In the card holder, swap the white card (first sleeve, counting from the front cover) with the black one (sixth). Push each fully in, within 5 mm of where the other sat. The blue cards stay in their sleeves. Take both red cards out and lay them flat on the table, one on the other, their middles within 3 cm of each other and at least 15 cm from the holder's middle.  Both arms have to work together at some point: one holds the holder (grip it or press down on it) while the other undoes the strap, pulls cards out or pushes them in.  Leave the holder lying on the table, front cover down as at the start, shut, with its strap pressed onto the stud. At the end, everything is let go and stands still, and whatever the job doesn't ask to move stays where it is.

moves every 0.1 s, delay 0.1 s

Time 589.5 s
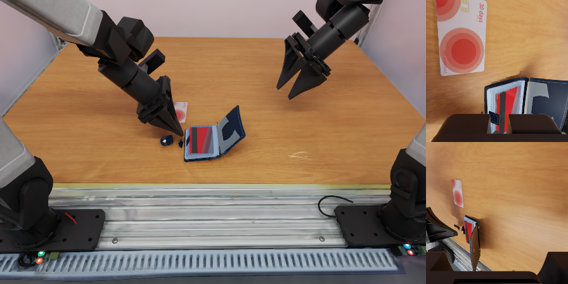C546 R543580368437577493576563512039 L486595352560580504580440506000

L505494495497501495500
L503497497498501497500
L501499498
hold
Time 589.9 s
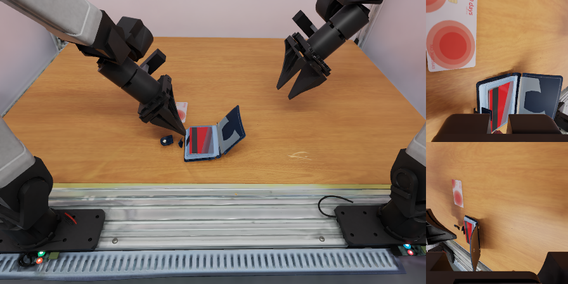C546 R543580368437577493576563512039 L487593351564577501577436507000

hold
hold
L504504503500501509500
L509506505500502516500
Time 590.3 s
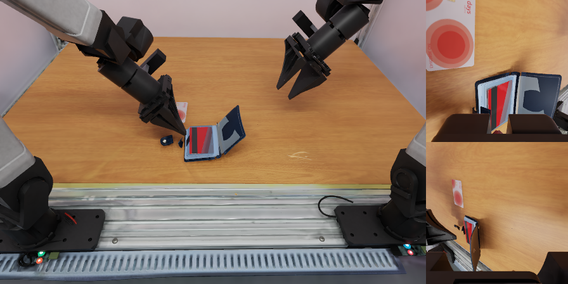C546 R543580368437577493576564511039 L487592351564577500577436507000

L513510510501504522500
L513515511501504525500
L506520508501502521500
L501521506502500515500
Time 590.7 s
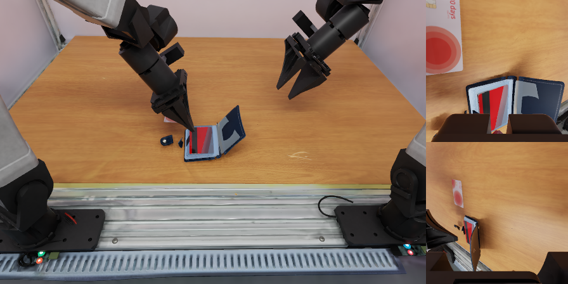C546 R543580368437577493576564511039 L492592353550587496587451503000

L496521503501499511500
L497520500500499509500
L499517499499500507500
L500515499499500505500
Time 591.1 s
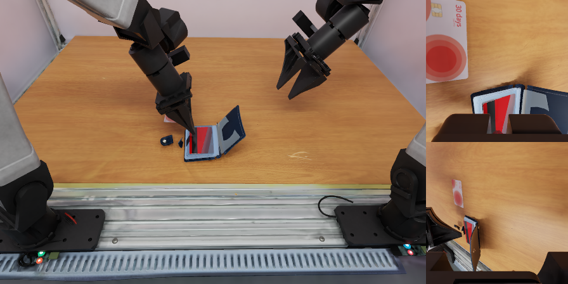C546 R543580368437577493576564511039 L492596354542591498591458503000

L500515499500501504500
L501514499500501503500
L503514498499501504500
L505514496499501504500
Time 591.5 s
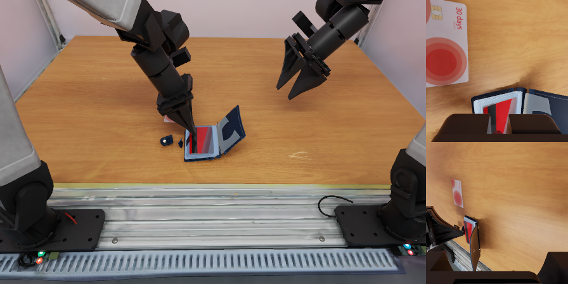C546 R543580368437577492576563511039 L492597355541591498591459504000

L508512496499501504500
L509509498500501503500
L509509500500500503500
L509509501500500503500
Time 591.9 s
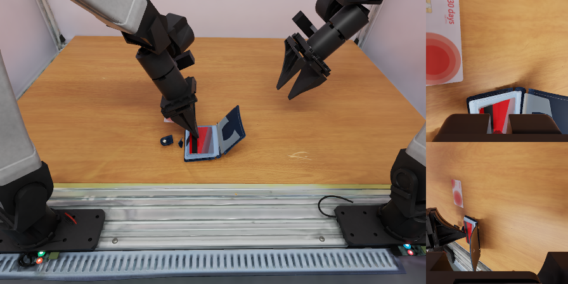C546 R543580368437577492576563511039 L494598354541591497591459503000

L510509500500500503500
L510509500500501503500
L507506500500501503500
L504504500500500503500
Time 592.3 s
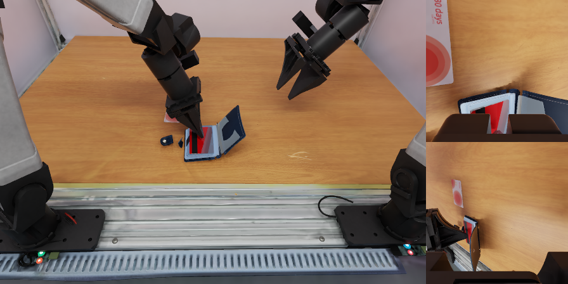C546 R543580368437577492576563511039 L497598354541591498591459503000

L501502499500500503500
L500500498499501504500
L496497498500501502500
L493495500
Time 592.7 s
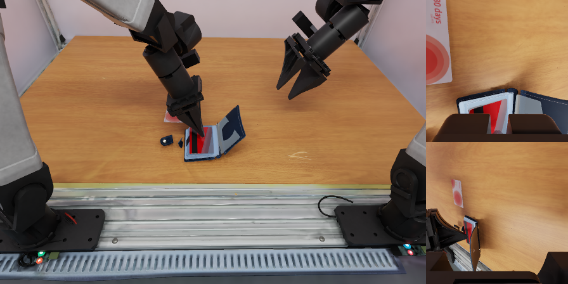C546 R543580368437577492576563511039 L497597354540592497592460504000

L489493499501501499500
L487490498
L484493497501502496500
L484498494500503494500
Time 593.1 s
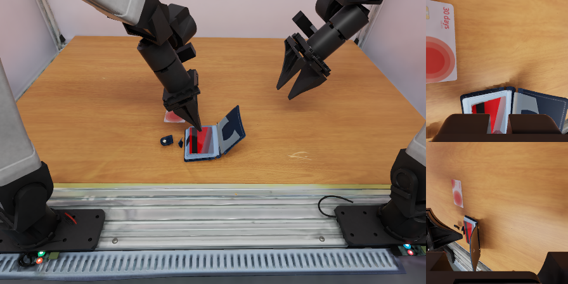C546 R543580368437577492576563511039 L495593355542591499591458505000

L484502492499503494500
L490503492499504495500
L492502492500504495500
L492502493501504495500
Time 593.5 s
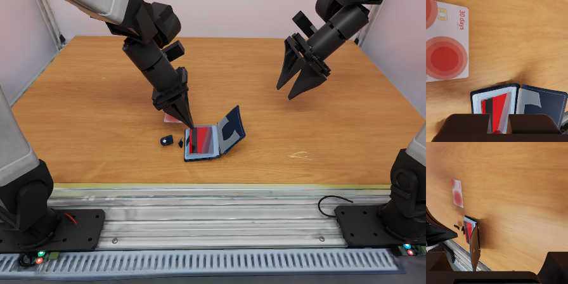C546 R543580368437577492576563511039 L491592355547588498588453506000

L489502493500504495500
L489502493500504495500
L492503493500504496500
L495503493500503497500
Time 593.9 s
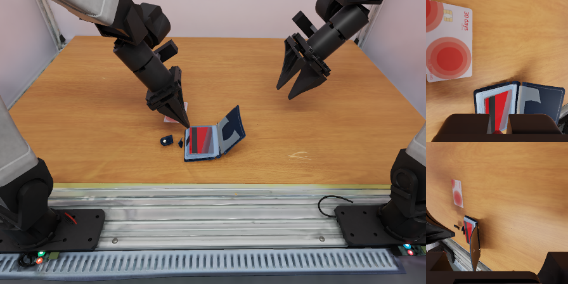C546 R543580368437577492576563511039 L489591355552585498585448506000

L497503493501503498500
L497504493
L497504494
L497505494
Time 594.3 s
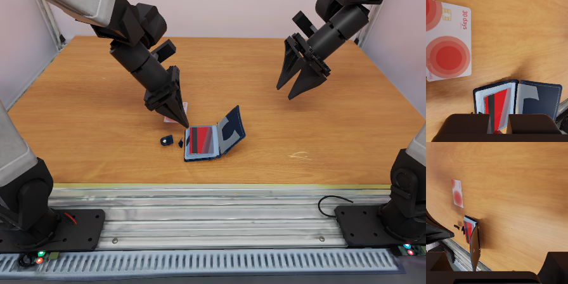C546 R543580368437577492576563511039 L489591355554584498584446505000

L497504495
L498503497
hold
hold
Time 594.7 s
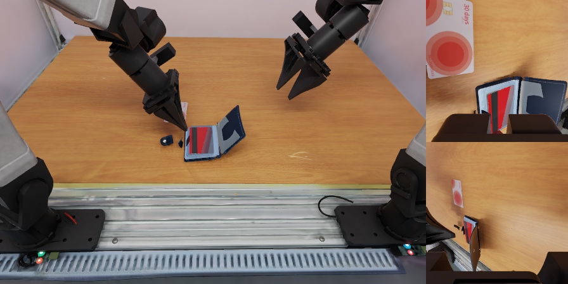C546 R543580368437577492576563511039 L488592353554584497584446503000

hold
L512497501499499506500
L525494502499498511500
L535491506500497515500
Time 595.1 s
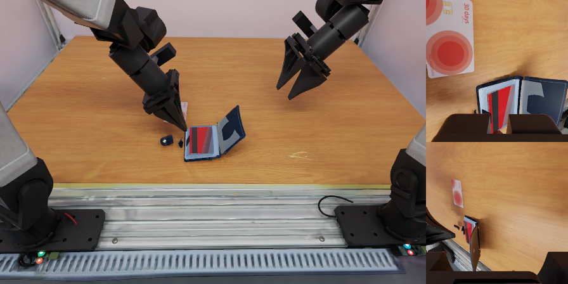C546 R543580368437577492576563511039 L489592352552585497585448502000

L540493511500495516500
L537497511499492518500
L536500511500492519500
L533504510501492514500
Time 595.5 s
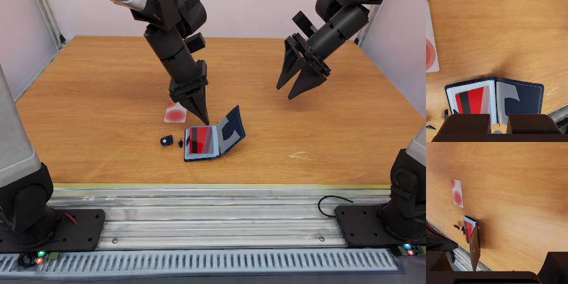C546 R543580368437577492576563511039 L501587353539592495592461501000

L530508511501493509500
L526512508500494507500
L527514506499495505500
L524517503499496504500
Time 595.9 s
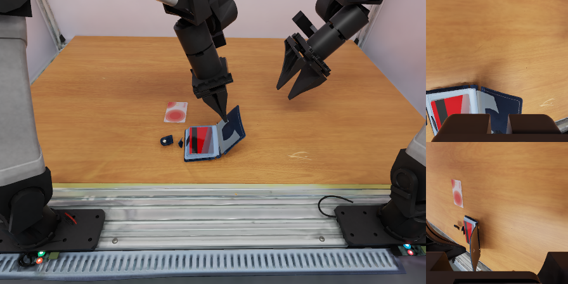C546 R543580368437577492576563511039 L510588355533594498594467504000

L521520503499497504500
L519523505500497503500
L519524505500497503500
L515525503500497503500
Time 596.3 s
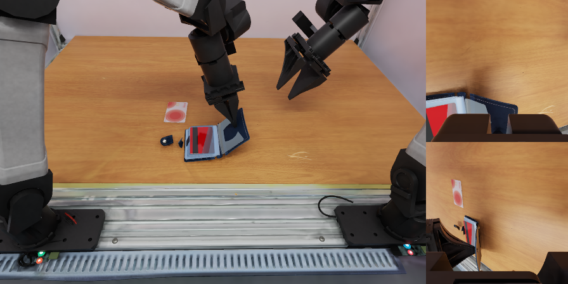C546 R543580368437577492576563511039 L516593356532595498595468505000

L513525503500497502500
L510526502500498502500
L506530499499498504500
L500519495497498505500
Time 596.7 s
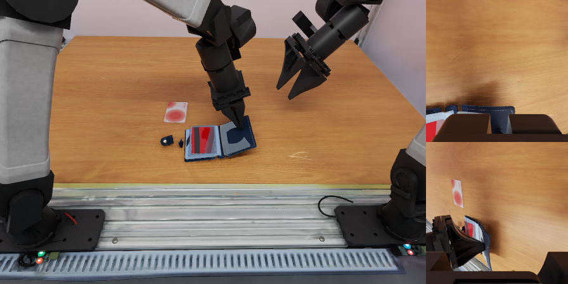C546 R543580368437577492576563511039 L520597358534594500594466504000

L494507493497498506500
L492495494497498505500
L492486497499498504500
L486485499501498501500
